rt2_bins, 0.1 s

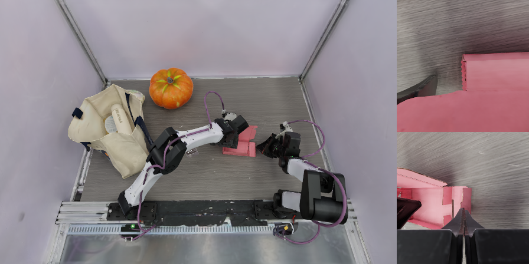R 283 -263 36, 74 31 -60, -9 -83 -54, 0. L 310 -93 20, 46 -5 -88, -16 -99 -3, 70. Camera -168 12 962, 50 1 -87, -1 -100 -2

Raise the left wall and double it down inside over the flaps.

0 128 131 129 126 128 129 255 128 128 128 128 128 128 51
